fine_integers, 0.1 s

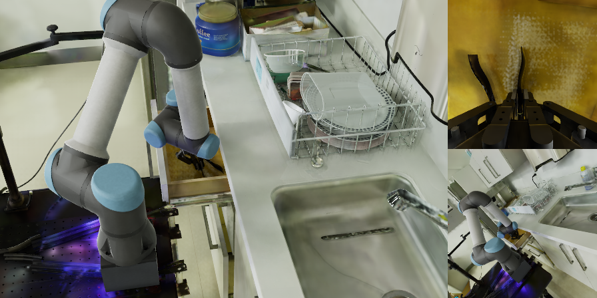R 422 -240 -134, 0 -19 -98, -20 96 -18, 7. Camera -971 -86 1125, 75 -13 -65, -17 -99 0
42191,-24001,-13438,3090,-30934,2941,685

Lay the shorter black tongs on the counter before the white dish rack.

42153,-23771,-13065,669,-30938,2896,8
